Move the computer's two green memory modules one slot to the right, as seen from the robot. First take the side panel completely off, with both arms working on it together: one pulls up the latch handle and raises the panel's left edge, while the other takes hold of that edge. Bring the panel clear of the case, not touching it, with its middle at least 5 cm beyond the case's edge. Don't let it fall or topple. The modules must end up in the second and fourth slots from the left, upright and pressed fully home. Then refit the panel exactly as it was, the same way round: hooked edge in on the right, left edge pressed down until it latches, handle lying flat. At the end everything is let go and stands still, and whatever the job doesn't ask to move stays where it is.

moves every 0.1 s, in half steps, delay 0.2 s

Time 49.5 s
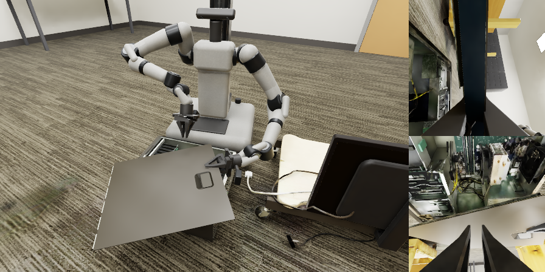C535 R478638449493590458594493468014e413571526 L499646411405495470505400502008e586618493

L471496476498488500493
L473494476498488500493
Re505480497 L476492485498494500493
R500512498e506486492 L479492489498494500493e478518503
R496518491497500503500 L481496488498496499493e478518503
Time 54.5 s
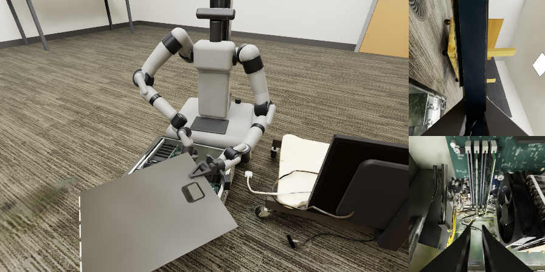C535 R474689443483587454595501468014e424599518 L485645395417492445506400505008e571626492

R502512501
R502512500
R500512500
R500510502
R500506502
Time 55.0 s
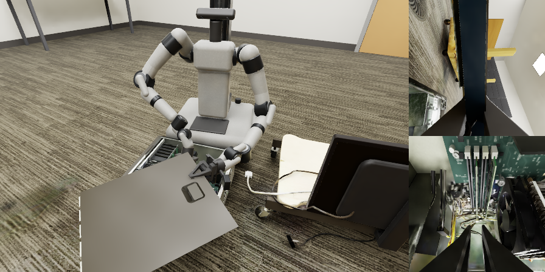C535 R474692443483587454595501468014e425600518 L485645395417492445507400505008e571626492

hold
hold
hold
hold
hold
hold
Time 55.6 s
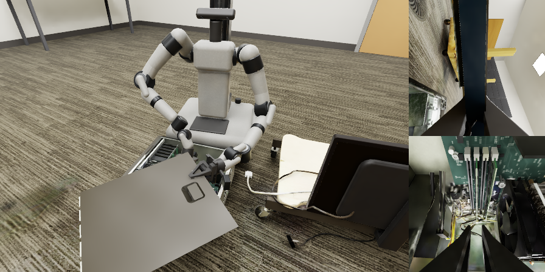C535 R474693443483587453595501468014e425601518 L485645395417492445507400505008e571626492

R502512501
R503520503
R503524505
R503522505
R503512503
R503512503
R502512501
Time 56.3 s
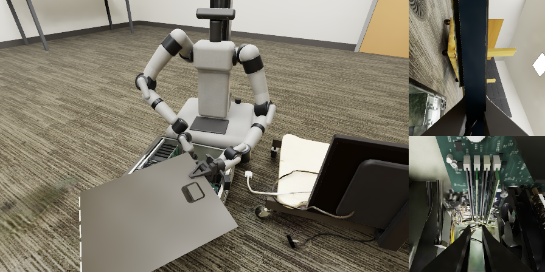C535 R474697444483587453595501468014e427603518 L485645395417492445507400505008e571626492

R503516503
R503514503
R502512501
R502510501
R500510500
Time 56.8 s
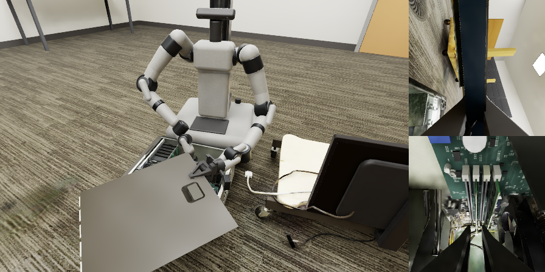C535 R475700444483587453595501468014e428605518 L485645395417492445507400505008e571626492

R502510500
R500510500
R502508500
R500508500
R500506500
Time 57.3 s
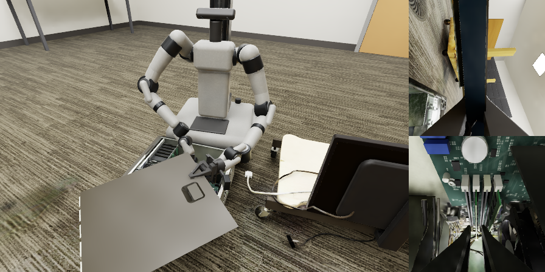C535 R475703445483587453595501468014e429606518 L485645395417492445507400505008e571626492

R500506500
R501508498
R500510500
R500510500
R500506498
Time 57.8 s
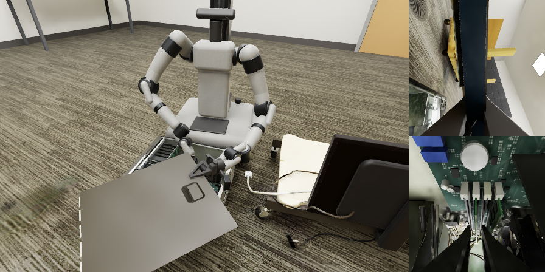C535 R475705445483587454595501468014e430607518 L485645395417492445507400505008e571626492

hold
R501498496
R499496496
R499496496
hold
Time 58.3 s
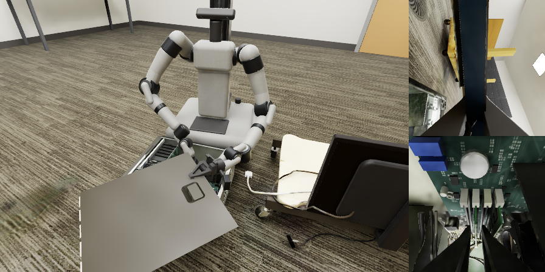C535 R475706446483587454595501468014e430608518 L485645395417492445507400505008e571626492

hold
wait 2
R500498498498500500486
R499498496498500500486
hold
hold
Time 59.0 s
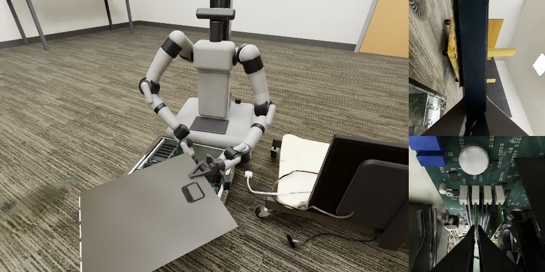C535 R475706445483587453595501468003e430608518 L485645395417492445507400505008e571626492

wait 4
R500492500
R500488500
R501486504
R508484506
R507478504
R503480503
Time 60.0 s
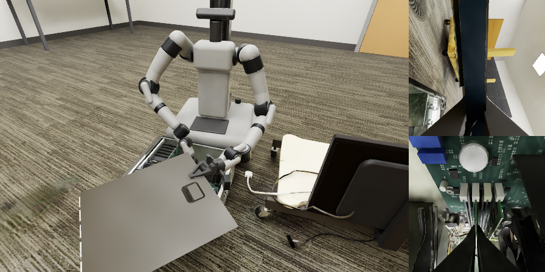C535 R475705445483586453595501468001e430608518 L485645395417492445507400505008e571626492

R500484502
R495492505503500503500
R493498512507500502500
R495502514507498502500
R493504512507498502500
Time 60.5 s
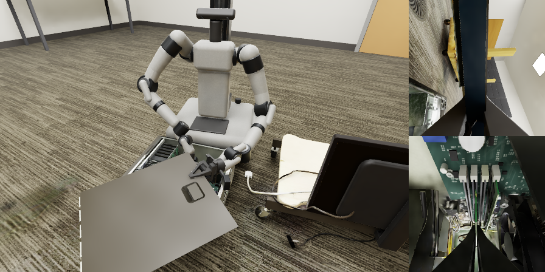C535 R475700444482586452594501467002e428606518 L485645395417492445507400505008e571626492

R493506514507500502500
R495506512507500502500
R498504509
R500502506
R500502506
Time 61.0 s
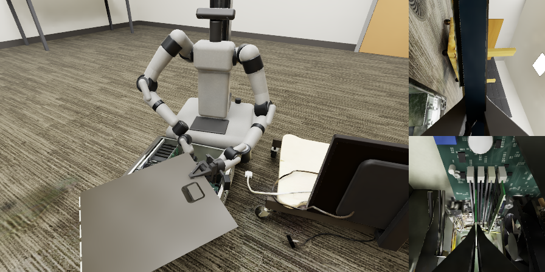C535 R474700445481587454594503467002e428605518 L485645395417492445507400505008e571626492

R500504508
R500504506
R501502506
R501502504
hold
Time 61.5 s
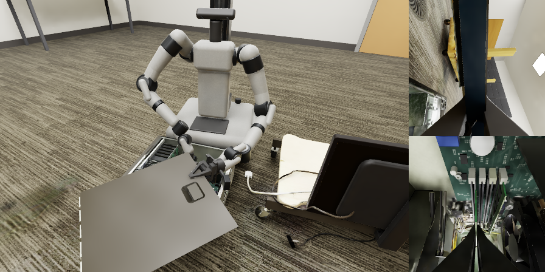C535 R473700445481587455594503467002e428605518 L485645395417492445507400505008e571626492

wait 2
R502502501
R502506501504500499500
R502508501
R500508498
R499508496
R501508496
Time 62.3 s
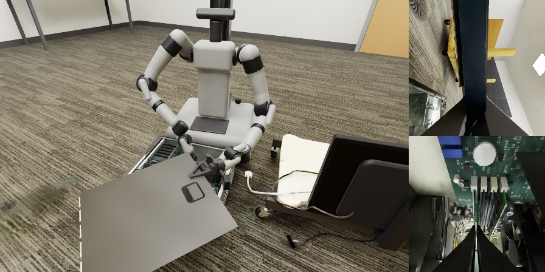C535 R473702447481588457595504468002e428605518 L485645395417492445507400505008e571626492

R500508494
R500506494496500499500
R497508497
R498510500494500501500
R496514501
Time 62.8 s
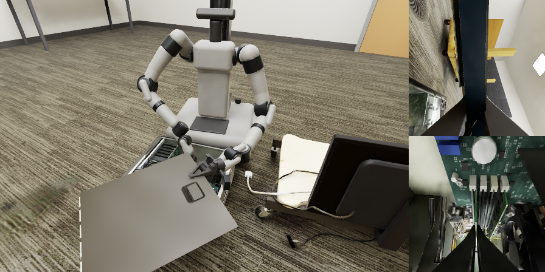C535 R474702446481588457595504468002e429605517 L485645395417492445507400505008e571626492

R497514503494502501500
R499510502
R500506500
hold
hold
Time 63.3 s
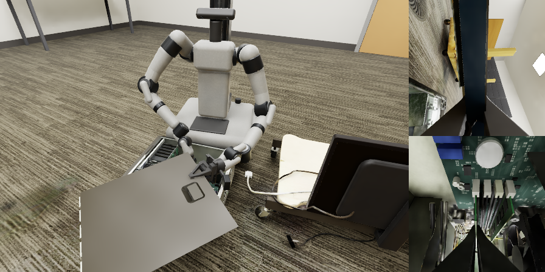C535 R473704446480586454595505468001e429607518 L485645395417492445507400505008e571626492

hold
hold
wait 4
R500504500
R500506500
R500508500501500498500
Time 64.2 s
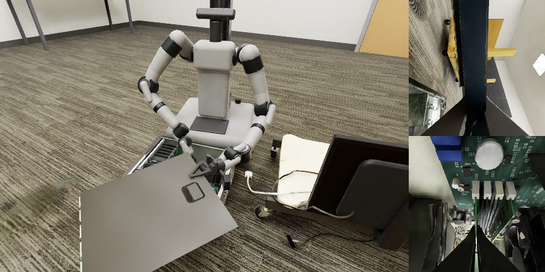C535 R473705446480586453594504467001e429607518 L485645395417492445507400505008e571626492

R500510500
R500512502
R503512503
R503512505
R501514506503500497500
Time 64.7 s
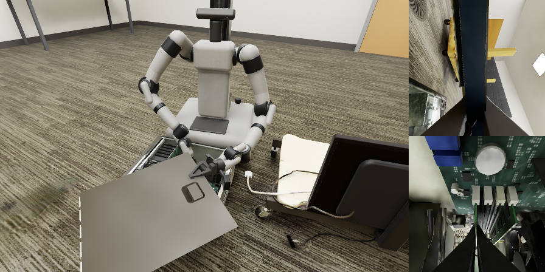C535 R473706446481586453595504468001e430608518 L485645395417492445507400505008e571626492

R500500500500500500500
R500500500
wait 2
R500500500502500500514
R500500502504498501510
R500486502504498501507
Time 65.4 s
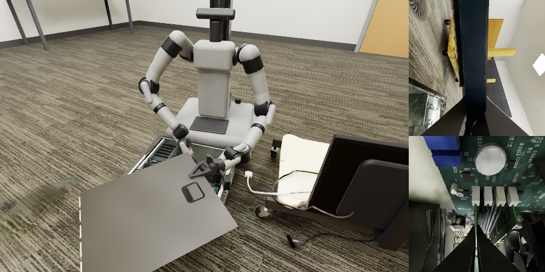C535 R472706446481586453595504468002e430608518 L485645395417492445507400505008e571626492

R500470498
R502466500
R499464494
R503478495499500496500
R509490496498500492500
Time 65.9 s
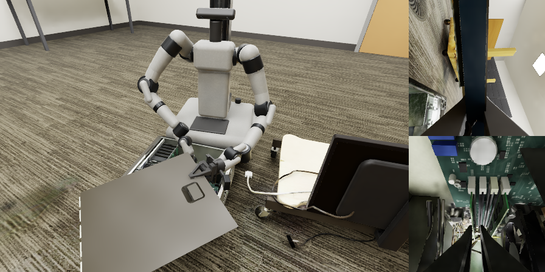C535 R473703445481587454595503468010e429606518 L485645395417492445507400505008e571626492

R512496497498500490500
R512496497500500492500
R511494495498500492500
R511494495498500492500
R511496495498500492500
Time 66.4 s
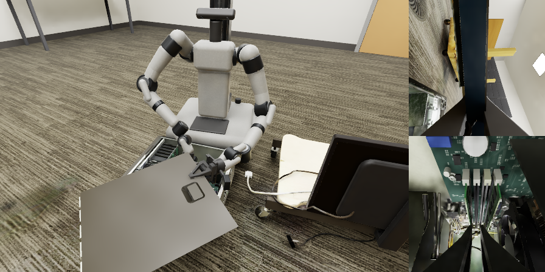C535 R475701444485587452595499469010e428605518 L485645395417492445507400505008e571626492

R511496493498500492500
R510494491498502492500
R510496491498502492500
R511496493498500492500
R511496493498500492500
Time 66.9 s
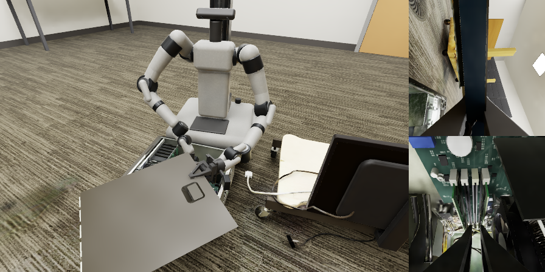C535 R477701443490587451595494469010e428606518 L485645395417492445507400505008e571626492

R509496494498502492500
R508496492498502492500
R505498497
R501498498
hold
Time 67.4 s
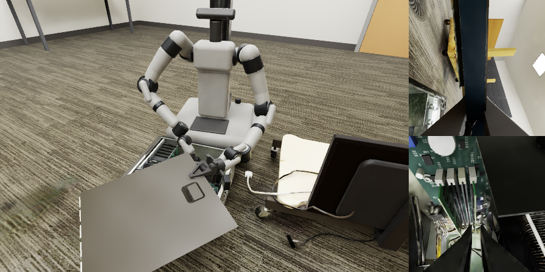C535 R479701443494586450594488469010e428607519 L485645395417492445507400505008e571626492

R499496496
R499496496
hold
hold
hold
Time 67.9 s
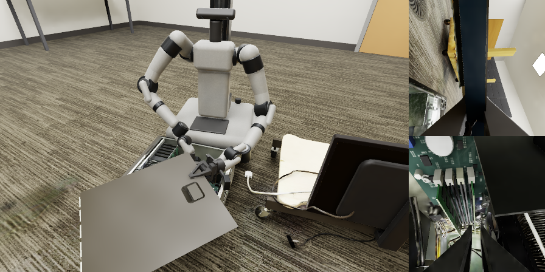C535 R480701442495586450594488469010e428607519 L485645395417492445507400505008e571626492

R502502500
R502508500
R500508498498500499500
R500510500
R498512500
R498512499
R500510498
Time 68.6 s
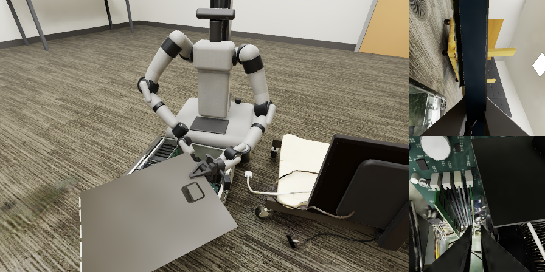C535 R480702443496586450594486468010e429608519 L485645395417492445507400505008e571626492

R502510500
R500510498
R500510498
R500510498
R501506498
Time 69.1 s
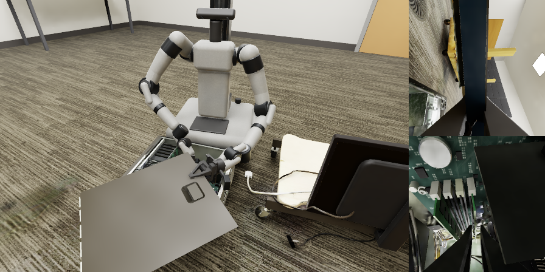C535 R480704443496586450594486468010e430609519 L485645395417492445507400505008e571626492

R500504498
hold
hold
hold
hold
hold
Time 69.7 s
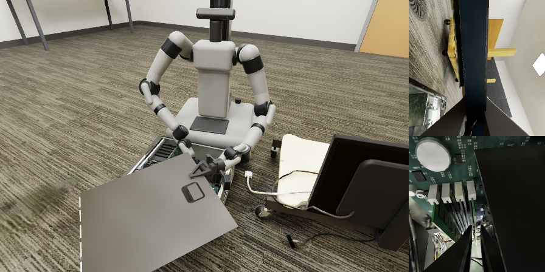C535 R480705442496586450594486468010e430610519 L485645395417492445507400505008e571626492

hold
hold
R500500500502500508490
R500500500503500514490
R502500500503498512500
hold
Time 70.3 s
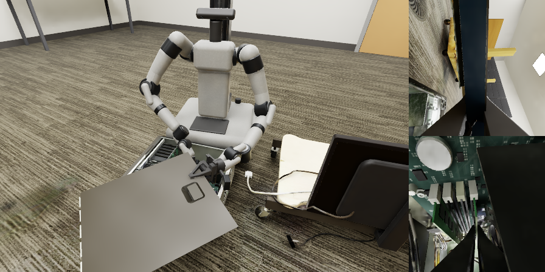C535 R479706442493586450594489468003e430610519 L485645395417492445507400505008e571626492

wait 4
R502496501500500500499
R500490502
R502486501
R502484501
R504476499
R504472499500500500499
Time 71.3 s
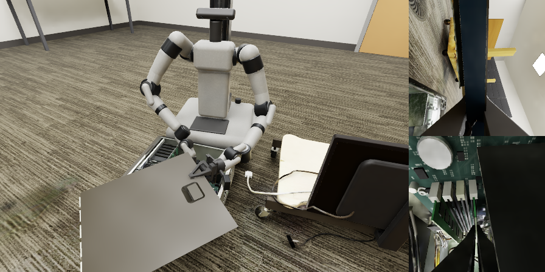C535 R479705442490586451594492467002e431610518 L485645395417492445507400505008e571626492

R502476500
R500480502
R495488505503498505500
R494496510508498506500
R496500509507498504500
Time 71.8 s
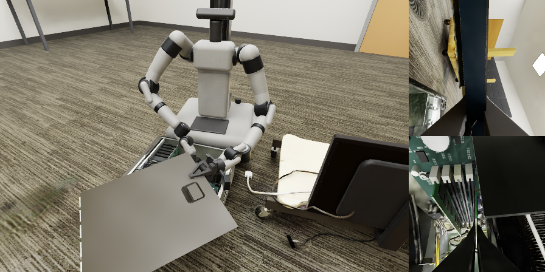C535 R479700441490586450594492467001e429608518 L485645395417492445507400505008e571626492

R499502511505496505500
R494502510506498509500
R494502510506498507500
R498500507505498503500
R504500507
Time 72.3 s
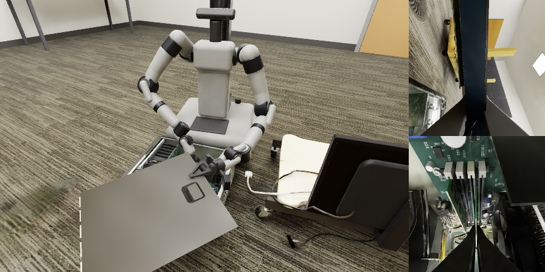C535 R477700442485587453594497466001e429606517 L485645395417492445507400505008e571626492

R504500507
R503500505
R501500506
R501502506
R501502504
hold
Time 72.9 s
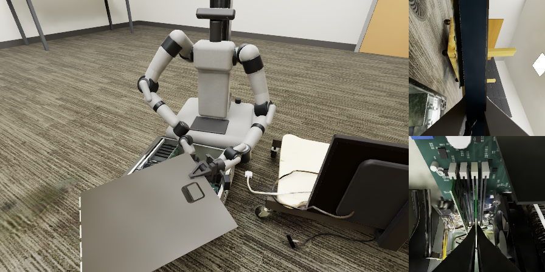C535 R477700443485587454594499467001e429606517 L485645395417492445507400505008e571626492

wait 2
R500502500
R502504500
R502508500
R502510500
R498512500
R498508499
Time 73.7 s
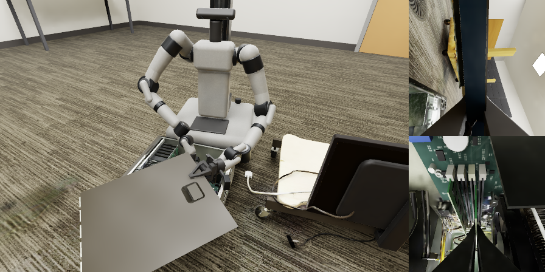C535 R477701443485588454594499467002e429606517 L485645395417492445507400505008e571626492

R497508497498500500500
R499508496
R498510499496500501500
R498510500494500501500
R499514504494500501500
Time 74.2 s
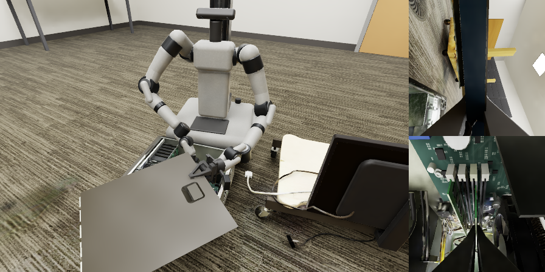C535 R477702442484587454595500467002e430607516 L485645395417492445507400505008e571626492

R500516506494500501500
R500514506
R497510505
R498510507
R498510507
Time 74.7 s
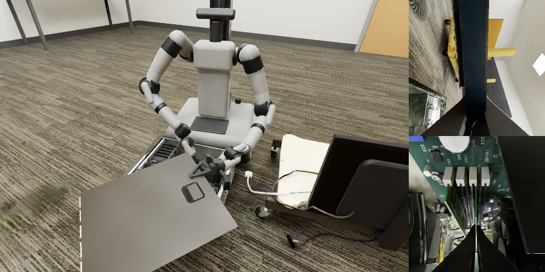C535 R477703442483585450595500468002e431608517 L485645395417492445507400505008e571626492

R498510507
R498510507
R500508508
R500506506
R501504504
R501502504
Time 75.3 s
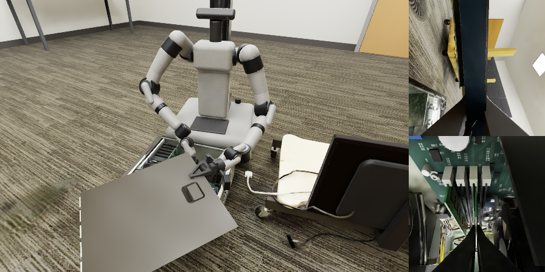C535 R477703441483584449595500468002e431608517 L485645395417492445507400505008e571626492

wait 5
R502494500503500497500
R501488496505500497500
R502482493507500496500
R498478490508500498500
R497476488
R494476485500502500499
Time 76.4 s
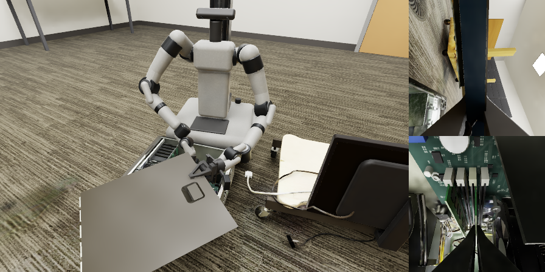C535 R477703443485587453595499468002e430607516 L485645395417492445507400505008e571626492

R495478489
R498480492500500498500
R498482490
R496482484
R495482481
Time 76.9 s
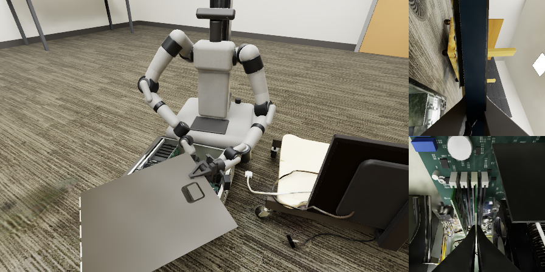C535 R478702444486589456595499468002e429606517 L485645395417492445507400505008e571626492

R497482480
R497482480
R497488488
R498492492
R498494492
R498496492
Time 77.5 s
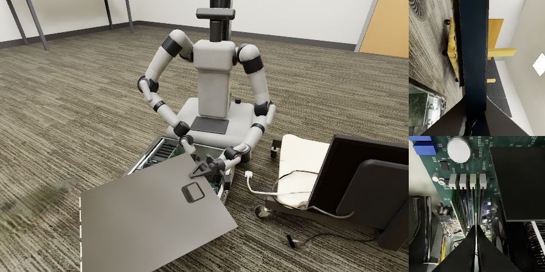C535 R478701445487589456595499469002e429606517 L485645395417492445507400505008e571626492

R499496494
hold
hold
hold
hold
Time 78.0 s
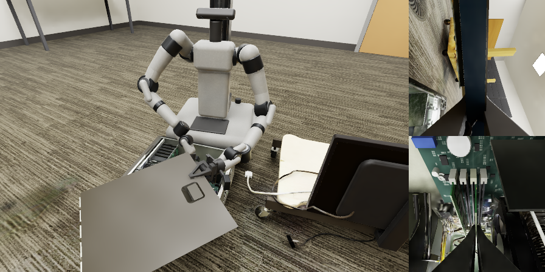C535 R478701444486589456595499468002e429605517 L485645395417492445507400505008e571626492

R500504498
R500508498
R500510500
R498510500
R498510500499500502500
R500510500
R500510502
R501512504498500500500
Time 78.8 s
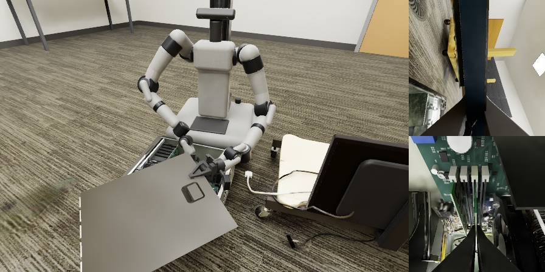C535 R477701443486588456595499468002e429606516 L485645395417492445507400505008e571626492

R499512504
R500512506
R500512506
R500512506
R500510506
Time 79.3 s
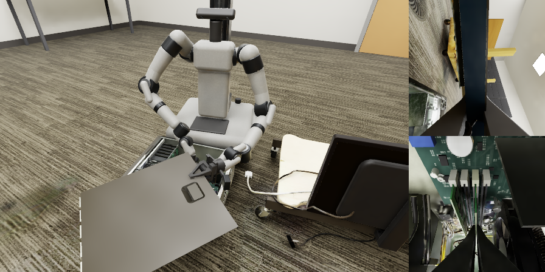C535 R477702443485588455595500468002e430607516 L485645395417492445507400505008e571626492

R501506504
R500504502
R500504502
R500504502
R500504502
R500504502
hold
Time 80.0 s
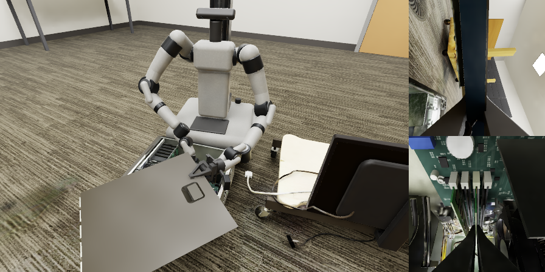C535 R477703443485588455595499468002e430607517 L485645395417492445507400505008e571626492

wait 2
R498504500
R500506500
R498506500502500500500
R498506500
R498508500504502499500
